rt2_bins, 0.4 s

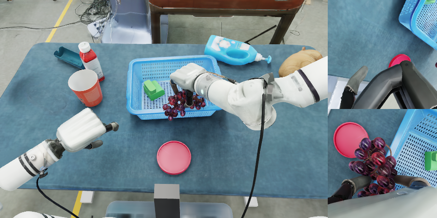R 402 -33 158, -9 15 -99, 88 48 0, 39, tips 2 90 127, -12 123 156, -15 77 85, -31 80 76, -49 80 72. L 281 187 144, 24 -40 -89, 46 -75 47, 51, tips 5 86 129, 21 130 142, 24 82 99, 35 81 74, 51 81 66. Camera -1 1 703, 56 3 -83, 2 -100 -3

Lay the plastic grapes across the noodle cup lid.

0 93 137 122 129 129 153 255 128 128 128 128 128 128 128 128 128 128 128 128 128 128 128 128 128 128 128 128 128 102 128 128 128 128 128 128 128 128 128 128 128 128 128 128 128
